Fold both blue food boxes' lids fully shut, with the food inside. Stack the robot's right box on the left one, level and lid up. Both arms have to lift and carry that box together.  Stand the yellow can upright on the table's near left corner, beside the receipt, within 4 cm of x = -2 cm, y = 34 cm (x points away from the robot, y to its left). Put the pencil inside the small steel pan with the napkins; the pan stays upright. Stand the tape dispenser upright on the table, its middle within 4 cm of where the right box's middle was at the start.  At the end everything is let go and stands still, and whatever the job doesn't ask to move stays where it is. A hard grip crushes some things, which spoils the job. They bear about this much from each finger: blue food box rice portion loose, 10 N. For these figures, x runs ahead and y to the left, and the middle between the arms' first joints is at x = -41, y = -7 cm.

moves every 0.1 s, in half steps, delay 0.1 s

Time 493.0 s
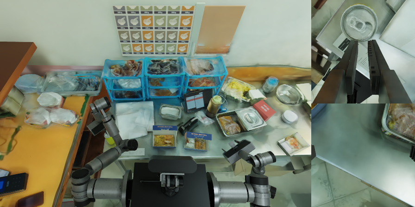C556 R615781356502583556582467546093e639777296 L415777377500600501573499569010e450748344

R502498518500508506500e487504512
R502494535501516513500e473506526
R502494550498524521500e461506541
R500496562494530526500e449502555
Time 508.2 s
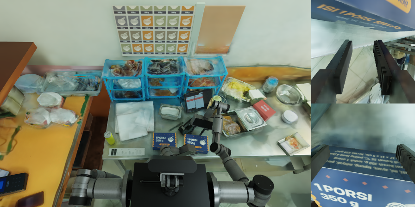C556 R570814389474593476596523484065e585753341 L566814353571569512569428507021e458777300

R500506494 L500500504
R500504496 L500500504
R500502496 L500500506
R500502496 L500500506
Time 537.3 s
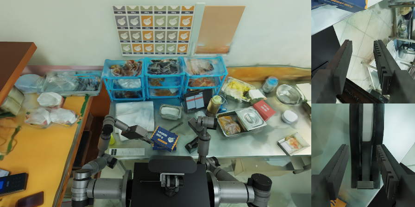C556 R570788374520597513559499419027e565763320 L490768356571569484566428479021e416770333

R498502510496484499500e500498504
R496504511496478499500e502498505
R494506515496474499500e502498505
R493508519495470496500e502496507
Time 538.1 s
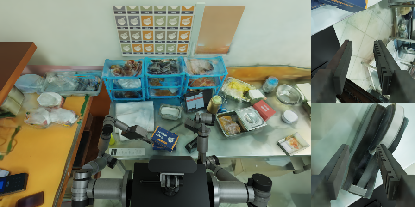C556 R567791380517598513588491453027e566762323 L490768356571569484566428479021e416770333

R485512527493452497500e502492511
R483512528493448497500e505494510
R483514528493446497500e504492512
R483516528492446499500e504492512
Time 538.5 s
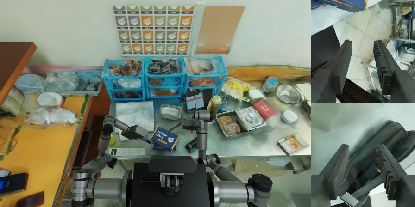C556 R564794386514598513599487491027e567760325 L490768356571569484566428479021e416770333

R479516526494444500500e504492512
R477516527494442500500e504492512
R477516526494440500500e504490512
R475516525494440500500e504490512
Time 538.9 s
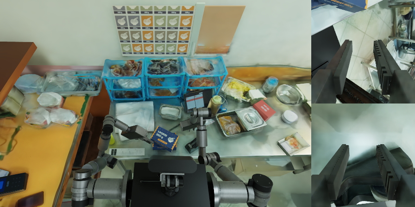C556 R559798392508599512590488542027e568758327 L490768356571569484566428479021e416770333

R474516524496440500500e506490513
R472516523497440503500e506490513
R472516522497442503500e504490512
R471516521497442501500e504490512
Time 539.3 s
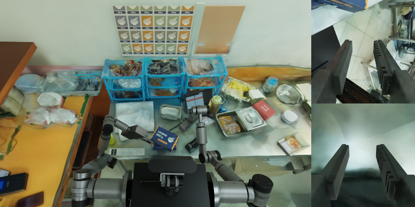C556 R552802397501599511562491578027e568757330 L490768356571569484566428479021e416770333

R469516518499442502500e504490512
R470514516500444504500e505490510
R470514516500446506500e504490512
R471512514500446504500e504488512
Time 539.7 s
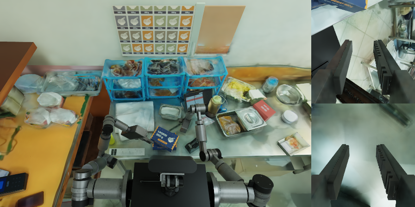C556 R547805400494599509529493596027e569755332 L490768356571569484566428479021e416770333

R472510513502448505500e505490510
R472510511502452505500e505492510
R472510511502456505500e505490510
R473508509504458506500e503492508
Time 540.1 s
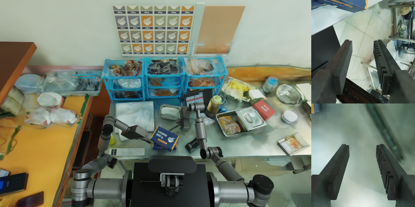C556 R540808403486599507488492599027e570752335 L490768356571569484566428479021e416770333

R476508508504462506500e504494506
R476508506504464506500e503492508
R479504505505468504500e502494505
R481504504505472504500e502494505
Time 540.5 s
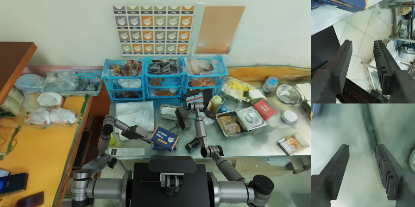C556 R535809404481598505463488592027e571751336 L490768356571569484566428479021e416770333

R483504504502476505500e502494505
R486504503503480503500e502494505
R490502503503484503500e501498503
R493500502501488503500e501498503
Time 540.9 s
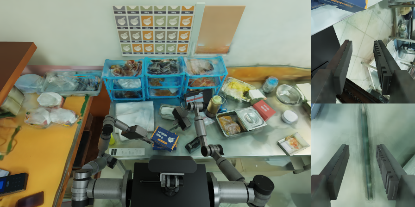C556 R532810404477597504451485586027e571750337 L490768356571569484566428479021e416770333

R496500500e499498502
Re500500500
hold
hold
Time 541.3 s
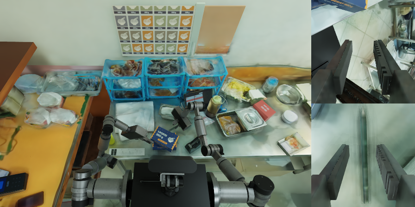C556 R532810404477597504449485585027e571750337 L490768356571569484566428479021e416770333

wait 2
R499502502501500498500
R499504502501500496500
R497504501
R497504501501500496500
R497504501502500494500
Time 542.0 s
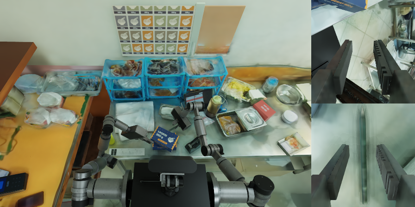C556 R532811405478598504448485584027e571750337 L490768356571569484566428479021e416770333

R499506502
R499506502501500496500
R497504501501500496500
R497504501501498496500
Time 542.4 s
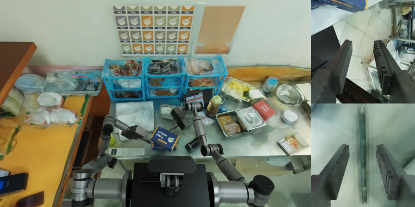C556 R531812405481598505448485584027e570749337 L490768356571569484566428479021e416770333

R499504502502500494500
R499504502
R497504501503500497500
R497504501
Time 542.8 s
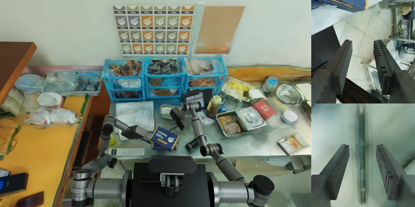C556 R531812406484598507447485584027e569749337 L490768356571569484566428479021e416770333

R497506501501500496500
R499506502502500494500
R497504501
R497504501501498496500
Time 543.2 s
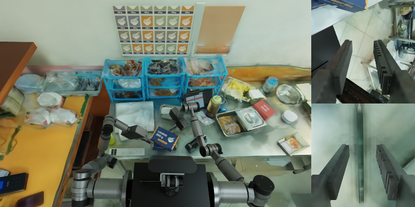C556 R531813406486599509447485583027e568749336 L490768356571569484566428479021e416770333

R499504502501500496500
R499504502501500496500
R499504502502500494500
R497504501
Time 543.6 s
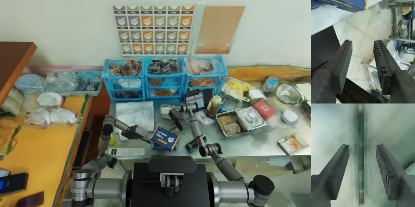C556 R531814406489599509446486583027e568748336 L490768356571569484566428479021e416770333

R497504501501500496500
R499506502
R499504502501500496500
Re489494496
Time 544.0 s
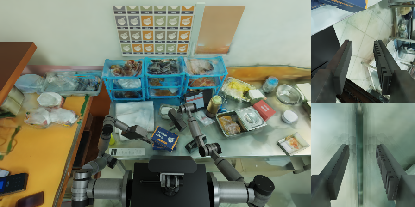C556 R530815406492599510446487583027e567748336 L490768356571569484566428479021e416770333

R498502499
R498506499
R500506500
R500504500
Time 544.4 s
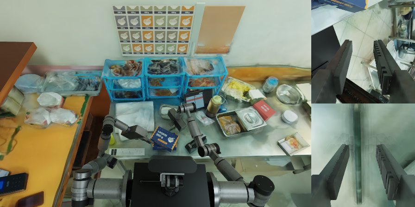C556 R530815407492599511446487583027e566747336 L490768356571569484566428479021e416770333

R500504500
R500506500
R500506500
R500506500
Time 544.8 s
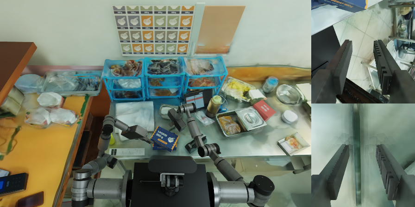C556 R530816407492599511446486583027e566747336 L490768356571569484566428479021e416770333

R500504500
R500504500
R499506502
R500506500
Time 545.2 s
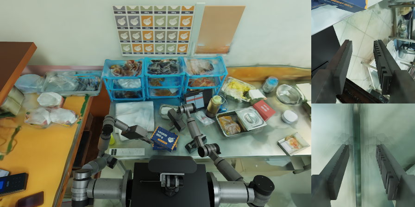C556 R530817407492599511446486583027e566748335 L490768356571569484566428479021e416770333

R500504500
R500506500
R502506501
hold
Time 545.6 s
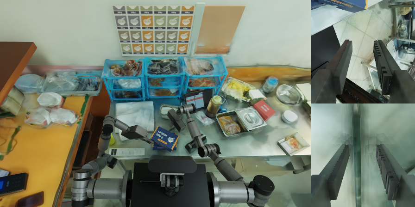C556 R530818407492599511446486583027e566748335 L490768356571569484566428479021e416770333

R500502500
R499504502
R499506502
R500506500
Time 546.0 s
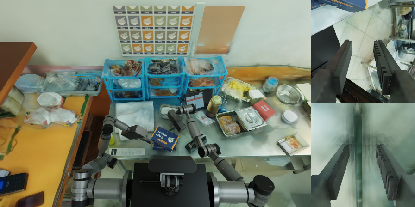C556 R530819407492599511446487583027e566748335 L490768356571569484566428479021e416770333

hold
R500502500
R500504500
R500506500
R500506500
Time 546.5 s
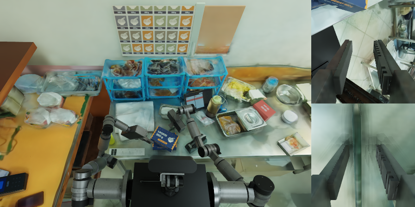C556 R530819407492599511446486583027e566748335 L490768356571569484566428479021e416770333

hold
R500504500
R500504500
R500506500
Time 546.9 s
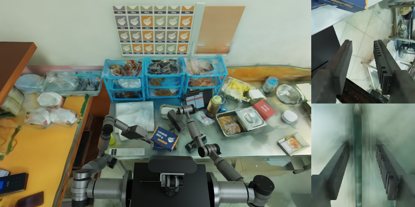C556 R530820407492599511446486583027e566748335 L490768356571569484566428479021e416770333

R500506500
R500500500
hold
R501500498
hold
R500504500500500500474
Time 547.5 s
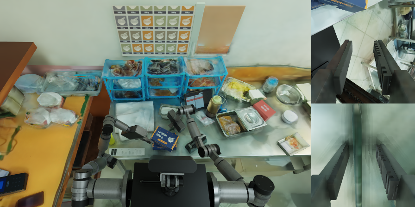C556 R530820407492599511446486583022e566748335 L490768356571569484566428479021e416770333

R500504500500500500474
R500502500500500500484
R500502500500500500493
R498492499500500500493
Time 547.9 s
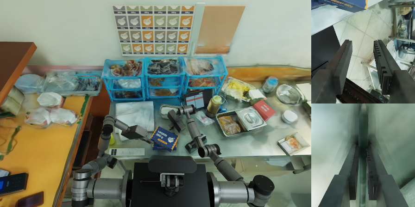C556 R530820407492599512446486583007e566748335 L490768356571569484566428479021e416770333

R500486500500500500493
R500476494
R501470487
R499460487
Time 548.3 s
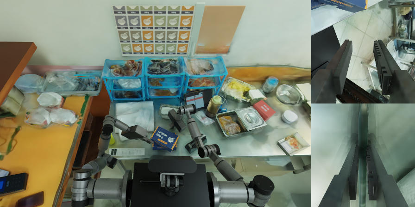C556 R530815406492599512447486583007e565748335 L490768356571569484566428479021e416770333

R498452489
R498428495
R499406497
R499396502
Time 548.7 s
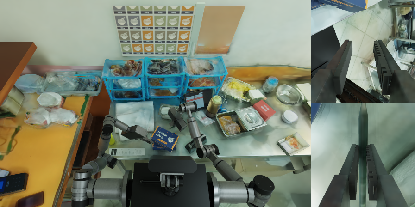C556 R530802404492599511446487583007e564746335 L490768356571569484566428479021e416770333

R499394502
R499440502
R499484502
hold
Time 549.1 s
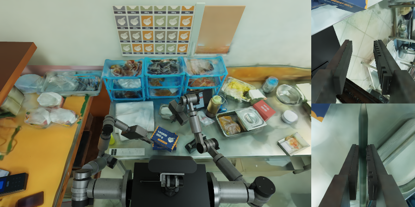C556 R530787405492599512446486583007e563739338 L490768356571569484566428479021e416770333

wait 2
R496502505500504504494e502500501
R484502524501518513494e507498505
R473500548503534527494e513496511
R466494566503544537494e518496514
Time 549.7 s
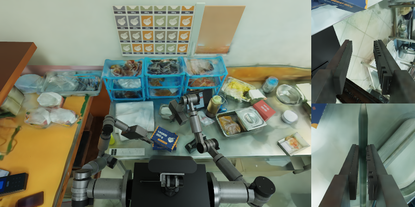C556 R527789409484598513459481589007e564739339 L490768356571569484566428479021e416770333

R461488579502554546494e522496515
R462478586500560551494e524496516
R469472587495558552494e524496516
R479468578493552547494e522494515
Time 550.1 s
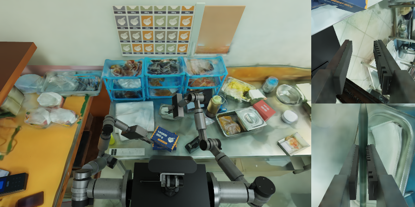C556 R518784428456586527515477596007e569738342 L490768356571569484566428479021e416770333

R489468562495542536494e518498509
R494480538498524523494e509500504
R499494515499508508494e504500501
hold
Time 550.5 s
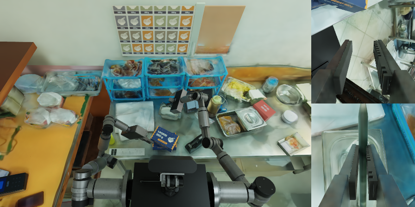C556 R517780435449580533532482593007e571738344 L490768356571569484566428479021e416770333

hold
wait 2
R501506496
R504514491
R502522494
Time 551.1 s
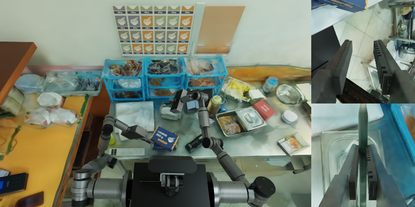C556 R518780436449579535534481592007e571738343 L490768356571569484566428479021e416770333

R499528497
R501528498
R501530498
R500530500
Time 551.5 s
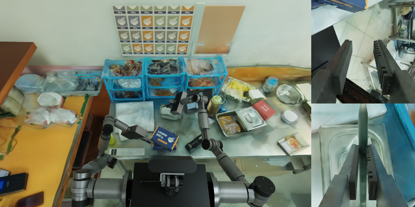C556 R517787435449579534533482593007e571741342 L490768356571569484566428479021e416770333

R500528500
R500528500
R500518500
R500518500
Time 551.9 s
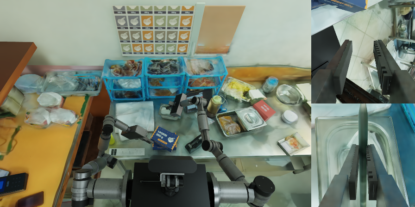C556 R517792435449579533533482593007e572743341 L490768356571569484566428479021e416770333

R500526500
R501530498
R500528500
R500528500
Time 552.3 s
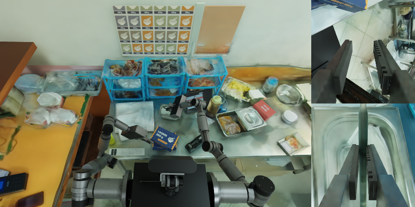C556 R517797435449579533533482593007e572744341 L490768356571569484566428479021e416770333

R500528500
R500530500
R502518501
R503512499
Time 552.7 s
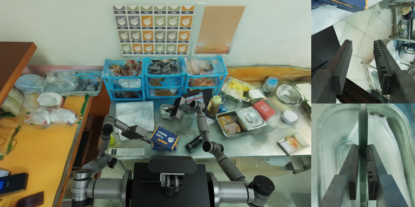C556 R517802435449579533533482593007e573746341 L490768356571569484566428479021e416770333

R500512500
R500512500
R500510500
R500506500500500500514
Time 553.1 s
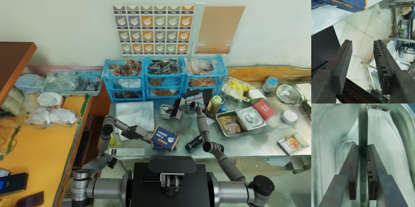C556 R517805435449579533533482593009e574746340 L490768356571569484566428479021e416770333

R500502500500500500509
hold
hold
hold
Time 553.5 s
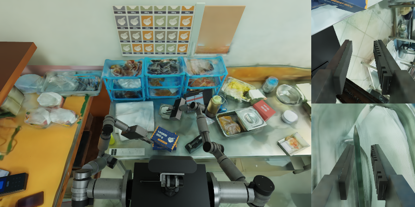C556 R517805435449579533533482593016e574746340 L490768356571569484566428479021e416770333

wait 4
R503490499
R506482496
R511464494
R514450491
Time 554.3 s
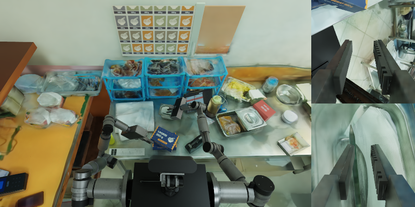C556 R520799434449579534533481593016e573747340 L490768356571569484566428479021e416770333

R518434488
R521422485
R522416483
R524418483
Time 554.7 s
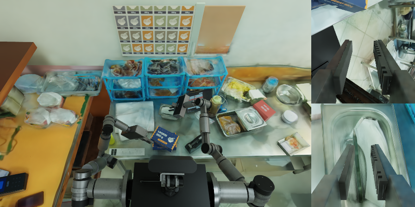C556 R524784430449579533533482593016e571746339 L490768356571569484566428479021e416770333

R512454492
R503488499
hold
hold
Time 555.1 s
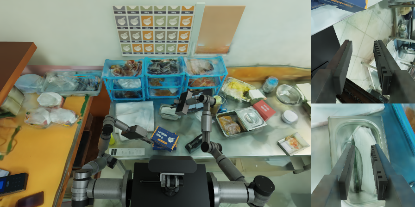C556 R525778430449579534533481593016e570744340 L490768356571569484566428479021e416770333

hold
hold
hold
hold
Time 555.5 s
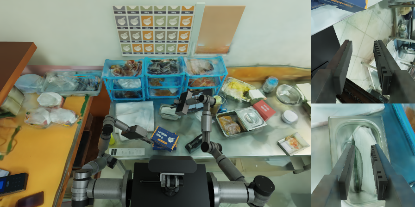C556 R525778430449579534533481593016e570744340 L490768356571569484566428479021e416770333

hold
hold
hold
hold
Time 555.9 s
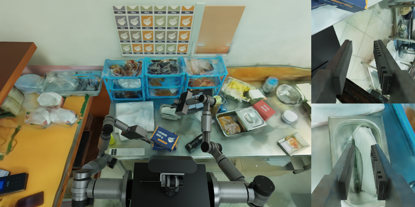C556 R525778430449579534533481593016e570744340 L490768356571569484566428479021e416770333

hold
hold
hold
hold
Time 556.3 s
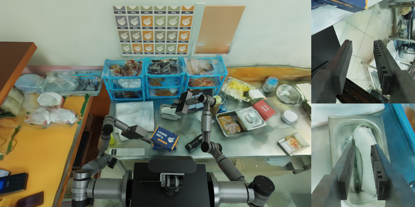C556 R525778430449579534533481593016e570744340 L490768356571569484566428479021e416770333

done
